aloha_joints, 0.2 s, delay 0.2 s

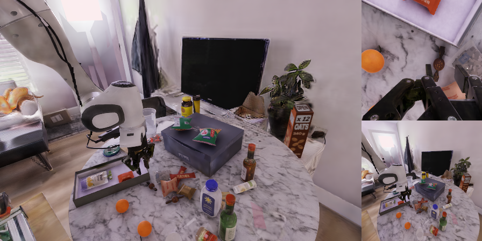R joints 45 19 -33 -147 38 162 67, 434 45 104, 2 2 -100, 100 1 2, 36. Camera 150 -427 588, 66 59 -47, 64 -76 -6
[0.784, 0.329, -0.570, -2.571, 0.656, 2.830, 1.163, 0.41]

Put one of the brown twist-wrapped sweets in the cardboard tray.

[0.612, 0.528, -0.409, -2.455, 0.856, 2.876, 1.120, 0.42]
